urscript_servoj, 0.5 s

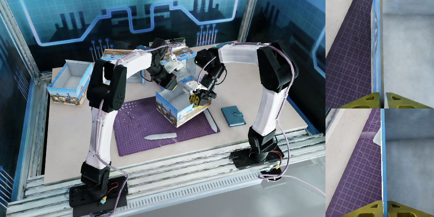R joints 20 95 67 -65 -36 -95, 225 -114 112, -25 54 -80, 91 42 -1, 2. L joints -39 118 99 -45 20 19, 346 -53 123, 10 -52 -85, -90 -41 14, 6. Camera -438 176 856, 67 -16 -73, -24 -97 -1
servoj([0.3566, 1.6584, 1.1765, -1.1377, -0.6342, -1.6568]) # right
rq_move(250) # right
servoj([-0.6813, 2.0528, 1.7286, -0.7858, 0.3550, 0.3247]) # left
rq_move(239) # left

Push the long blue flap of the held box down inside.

servoj([0.3566, 1.6584, 1.1765, -1.1377, -0.6339, -1.6608]) # right
rq_move(255) # right
servoj([-0.6822, 2.0604, 1.7285, -0.7778, 0.3464, 0.3247]) # left
rq_move(199) # left
